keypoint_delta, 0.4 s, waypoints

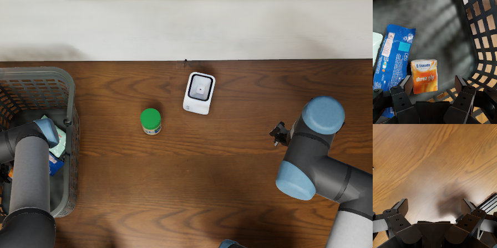R 267 1063 285, 2 100 0, 75 -2 -67, 85. L -518 1294 301, 5 96 -27, -31 -24 -92, 67. Camera 1412, 0 95 32, 100 0 0

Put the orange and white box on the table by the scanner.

R500500500 L499507500499498496501500504
